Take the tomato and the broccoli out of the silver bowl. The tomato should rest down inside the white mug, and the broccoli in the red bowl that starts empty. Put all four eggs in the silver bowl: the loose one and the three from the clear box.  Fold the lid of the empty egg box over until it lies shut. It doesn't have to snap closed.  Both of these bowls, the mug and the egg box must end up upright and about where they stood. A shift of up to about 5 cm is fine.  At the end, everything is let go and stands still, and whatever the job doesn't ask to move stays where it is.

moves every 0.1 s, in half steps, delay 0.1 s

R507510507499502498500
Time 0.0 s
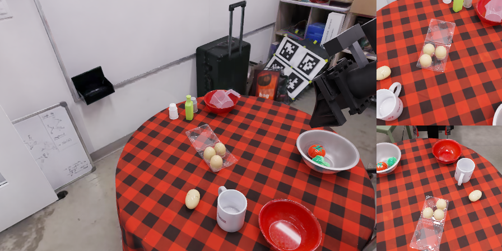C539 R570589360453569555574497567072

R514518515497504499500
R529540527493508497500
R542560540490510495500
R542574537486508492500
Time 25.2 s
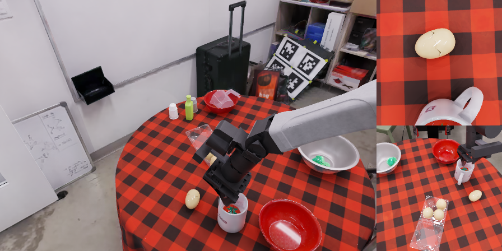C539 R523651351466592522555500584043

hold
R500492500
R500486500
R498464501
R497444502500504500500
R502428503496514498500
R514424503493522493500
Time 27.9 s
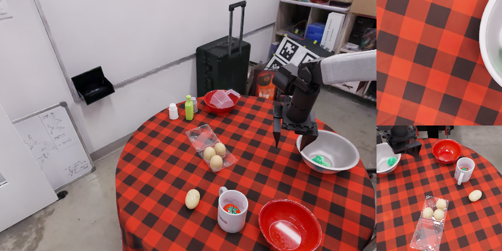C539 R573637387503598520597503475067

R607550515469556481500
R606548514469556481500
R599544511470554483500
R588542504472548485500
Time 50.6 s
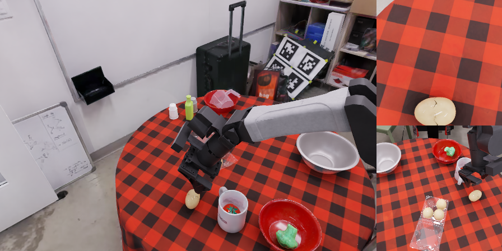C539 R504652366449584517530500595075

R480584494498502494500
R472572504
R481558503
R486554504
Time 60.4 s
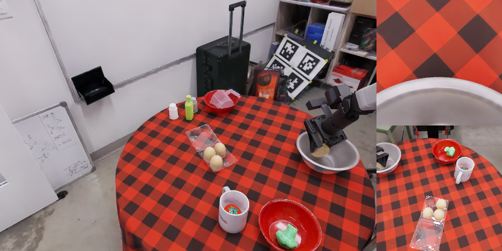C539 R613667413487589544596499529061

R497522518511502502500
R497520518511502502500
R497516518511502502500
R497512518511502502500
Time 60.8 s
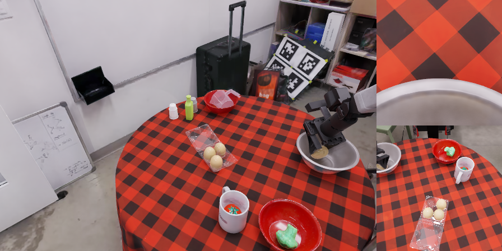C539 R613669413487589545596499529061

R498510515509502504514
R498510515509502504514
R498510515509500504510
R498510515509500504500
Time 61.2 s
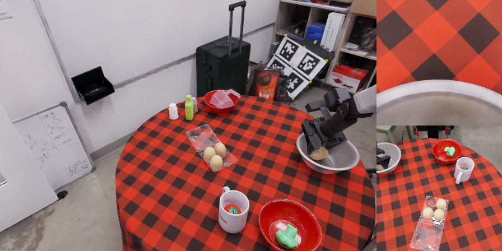C539 R613669413487588545596499529075

R499508513509500504500
R500504512508502502500
R500494512507502503500
R500486512
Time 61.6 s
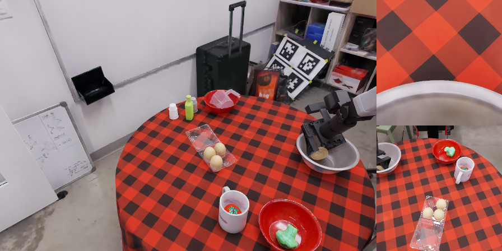C539 R613671414487587547596499528075

R500486507
R498488504
R498488504
R498488504
R498488504
R498488504
R498488504
R498488504
R498488504
R498490504
R498490504
R498490504
R499490503
R499490503
R499490503
R499490503
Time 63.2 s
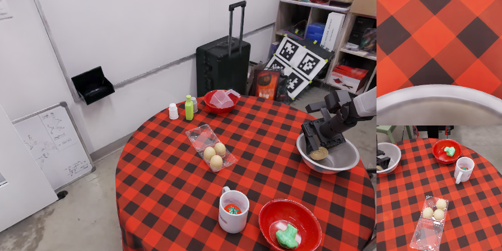C539 R613671414486586548596500528075

R499492503
R501492502
R500496500
hold
hold
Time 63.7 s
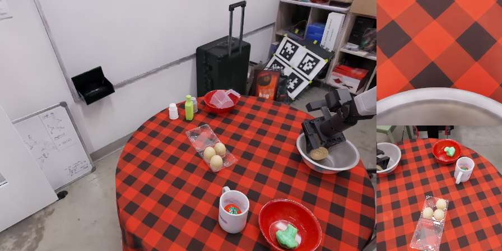C539 R613669415486586549596499528074

hold
R501492497
R500482500
R499450503
R500422507502498499500
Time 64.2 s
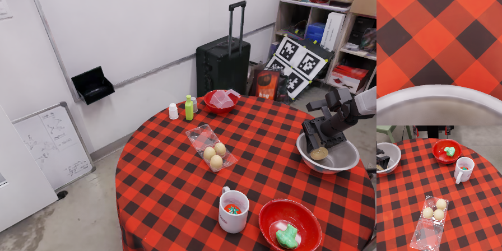C539 R613668414486587548596500528074

R488396507503496501495
R475382509506494501495
R442392494504492500490
R416412475500492500491
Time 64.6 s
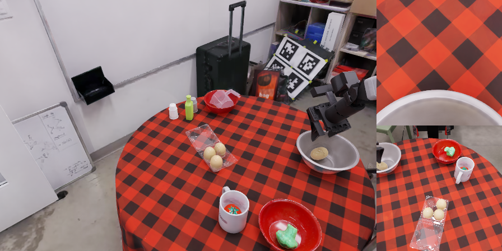C539 R612652416486585551596499528066

R397444464496492500495
R397466461494494499505
R413476467
R452484480498504494500
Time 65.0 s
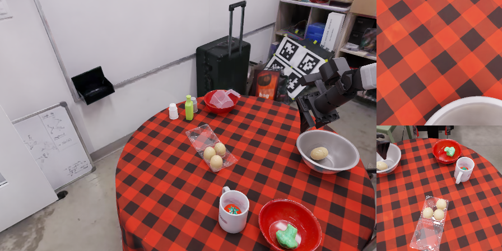C539 R596641411479584550594502535058

R451484486501504494500
R440482488504502495500
R422482485507500496500
R435484491507500496500
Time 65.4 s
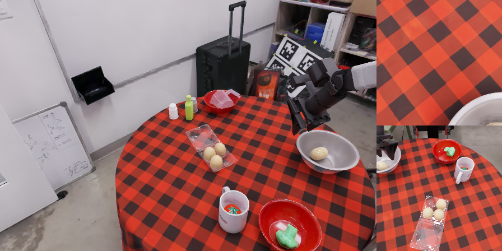C539 R587640407479585548594503535056

R435486491507502496500
R435488494507504496500
R426490492507504496500
R435494491507502496500
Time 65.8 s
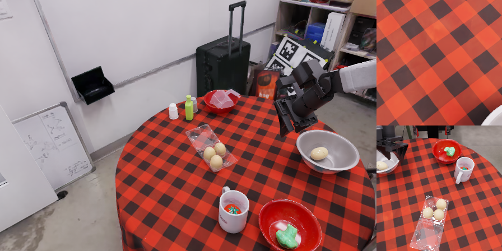C539 R576638404478584549593502537056

R433502488505502497500
R435510487504502495500
R425510486504502495500
R436514488503502493500
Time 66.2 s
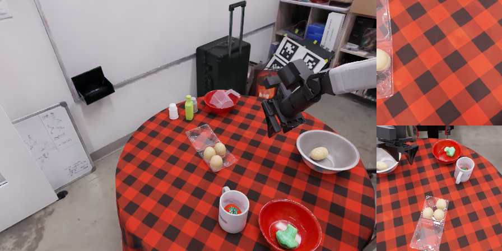C539 R564635401476583551592503539056

R434528485500502493500
R436544481496504490500
R428554477495502489500
R444554479495502489500
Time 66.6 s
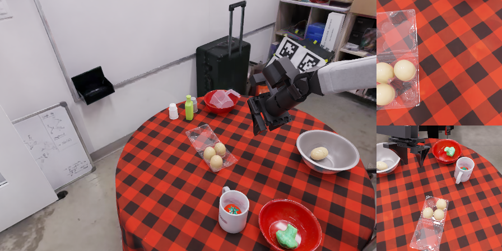C539 R552632399473580553591504541056

R442554475498502489500
R439554479498502489500
R432558482501502490500
R442556482499502491500
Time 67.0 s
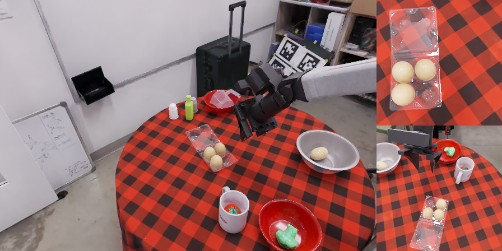C539 R542634396472580552590503543056

R451558482498502489500
R461556487498504489500
R464554492501504490500
R468554487500502488500
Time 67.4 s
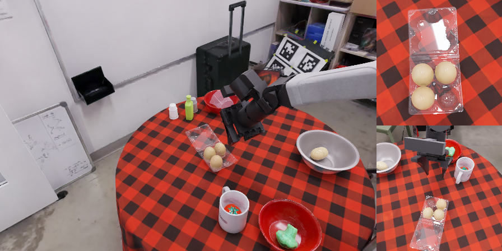C539 R533636393471580552590504544056

R473554487500502488500
R476554489498502489500
R486552492498502489500
R489552493498502489500
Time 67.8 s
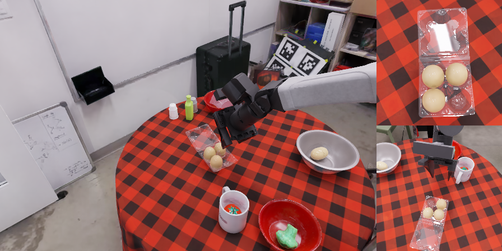C539 R528637392471580553590504544056

R486552492500502488500
R482554490500502488500
R481554488500502488500
R488552489498500489500
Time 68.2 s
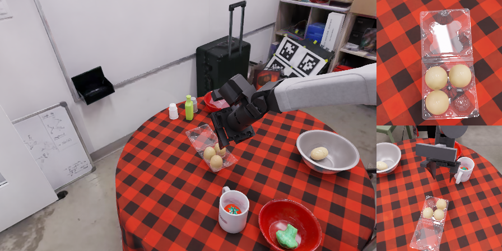C539 R526638392471580553590504544056

R496550493498502489500
R500550496498502489500
R500548496498502489500
R501548497500502488500
R500548496500502488500
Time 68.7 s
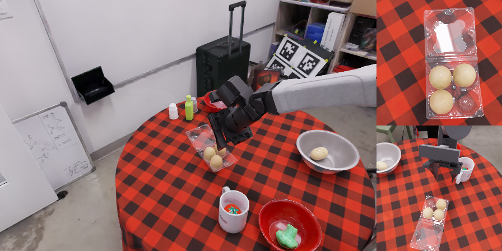C539 R525638391471580553590504544056

R501544494498502489500
R500532493498500494500
R501510497
R499494503
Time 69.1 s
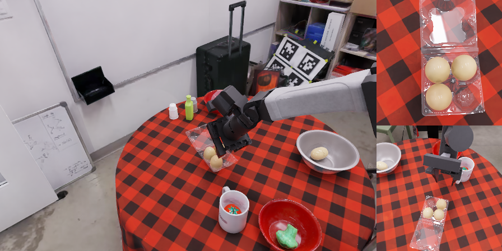C539 R525645390475582552590500544056

R499492506
R498492504
R498492504
R498492504
R498494504
R498494504
R498494504
R498494504
R498494504
R498494501
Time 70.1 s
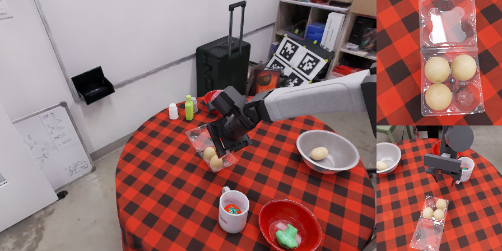C539 R525645390476582552590499544056

R498494501
R500496500
hold
hold
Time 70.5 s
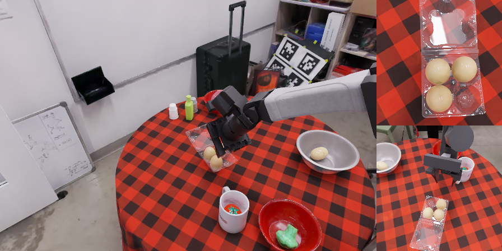C539 R525645390475581552590500544056

hold
R499506506
R496516509
R486542523
R477566536
R478568533
R484584534
R490582530496498493500
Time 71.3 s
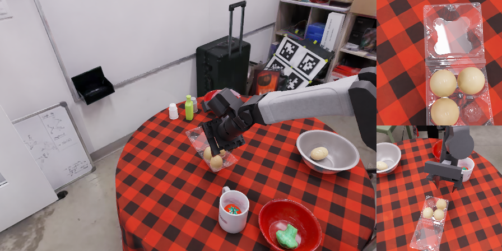C539 R521649394473580554590501543056

R485576536
R490562525
R496558519
R499554517495498496500
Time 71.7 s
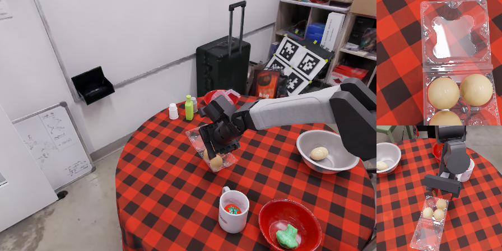C539 R519656398474580554590500543056

R497554518
R501556513495498496500
R504554507494498494500
R505554504494498494500
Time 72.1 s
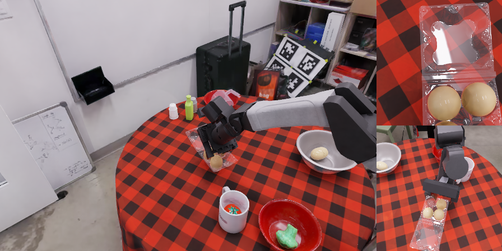C539 R517658401474579555590500543056

R503550505494496494500
R505546504494496494500
R507544503494498494500
R509542499494498494500
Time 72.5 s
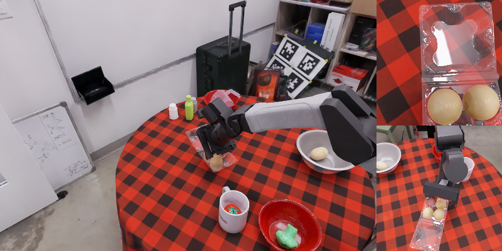C539 R517659402474579555590500543056

R511542498494498494500
R510544496491498494495
R510544496492498495495
R510540496494498494490
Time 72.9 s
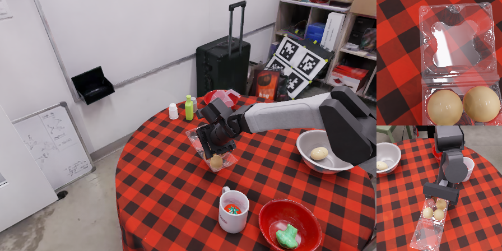C539 R516661402474579555590500543051

R512528493494498494490
R506512494495498496490
R501504494496498498490
R501504494497498499495
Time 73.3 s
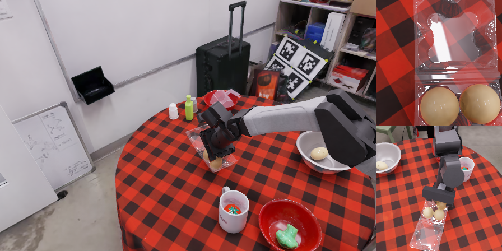C539 R518664403475580554590499543039

R501504494497500499495
R503496493499500498495
R503490493499500498505
R503490493
R501490494
R503490493
R504490495
R503490493
R503490493
R501490494
R504492495
R504492495
R505492497
R504492495
R503492498
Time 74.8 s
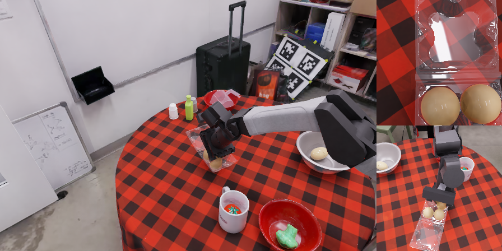C539 R518664402475581553590499543038

R503492498
R501492502
R498492501
R495492503
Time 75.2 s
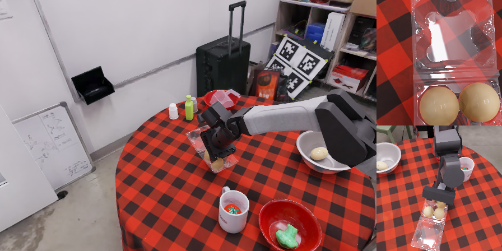C539 R519664402476582552590498543038

R495492503
R494492506
R494494506
R494494506
R493494504
R493494504
R494494506
R494494506
R494494506
R494484506
R494474506
R493442507
R493414507501502502500
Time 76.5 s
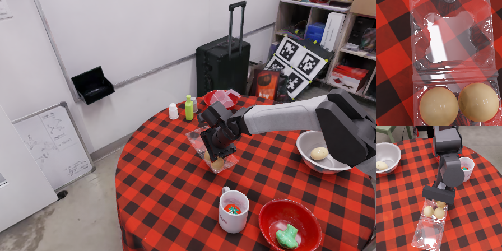C539 R519663401477582552590498543038

R497384507498504501500
R498360511499508503500
R529372505497512502500
R564396497493514500500
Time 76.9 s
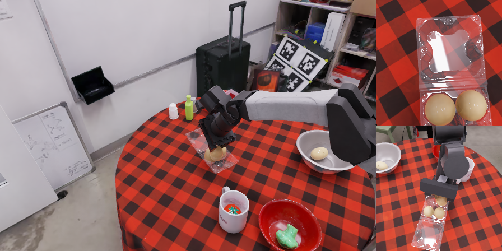C539 R517649403476582553590499543038

R596446491490514495500
R612490493489514493500
R610520494489512493500
R568526499493508497500
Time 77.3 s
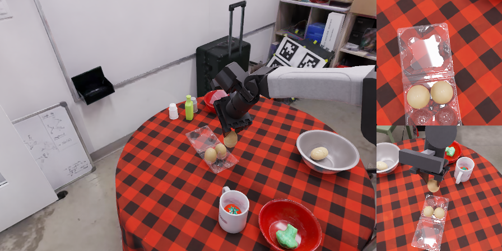C539 R532636401481584552593499536038

R552512507499504503500
R547494515504504507500
R562484513505504508500
R545480519507502507500
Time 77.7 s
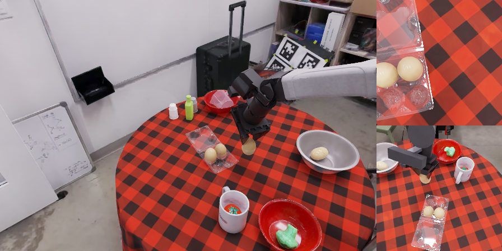C539 R545640398487587547595497532038

R551484525507504507500
R556492521506504506500
R570500510502502503500
R555500512
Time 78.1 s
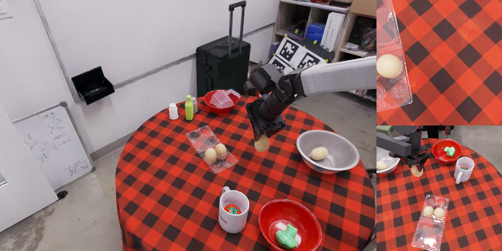C539 R556638398487587547596499528038

R556498517504502502500
R558496518505502504500
R570498510502502503500
R556498514
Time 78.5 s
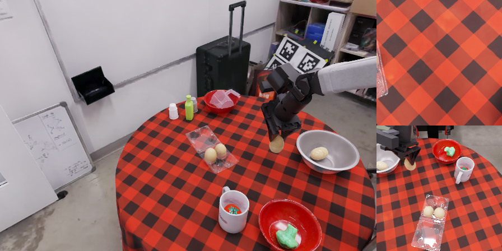C539 R567639398489588546597499525038

R558498518504502502500
R559500515504500502500
R574502508503502501500
R557500511
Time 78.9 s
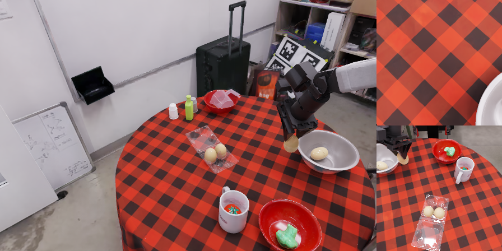C539 R579638397491589545598499521038

R561504514503502501500
R561510514
R574516508501500502500
R559514510
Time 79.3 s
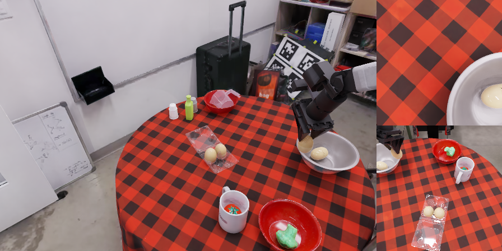C539 R590639397492589544598499518038

R556518514503500501500
R555524515504500500500
R567532512503500501500
R555526512
